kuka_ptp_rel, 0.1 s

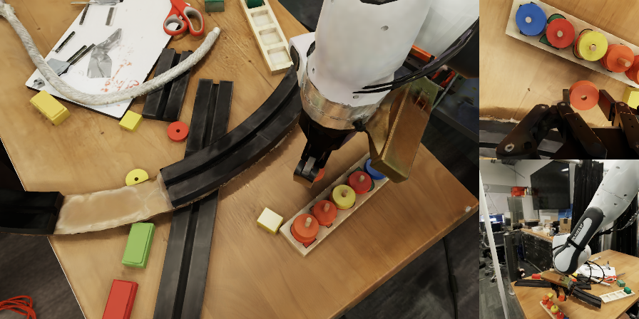R joints 18 17 -7 -134 5 152 80, 511 95 56, 1 2 -100, 96 29 2, 38. Camera 778 199 596, -33 -31 -89, -70 71 1

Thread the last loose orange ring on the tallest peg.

PTP_REL {A1 0.02, A2 1.02, A3 0.58, A4 2.87, A5 -0.06, A6 -1.79, A7 -2.04}
GRIP(0.1)
